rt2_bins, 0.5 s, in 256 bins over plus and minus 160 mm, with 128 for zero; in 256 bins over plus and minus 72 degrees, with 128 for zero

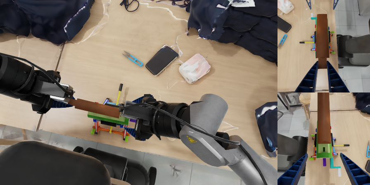R 248 -75 257, -4 64 -77, 100 6 0, 77. L 241 119 295, -1 -52 -85, -100 -5 5, 20. Camera 189 -120 911, 21 6 -98, 26 -97 0

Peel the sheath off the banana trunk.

0 128 127 128 128 128 128 59 154 130 115 118 129 131 255
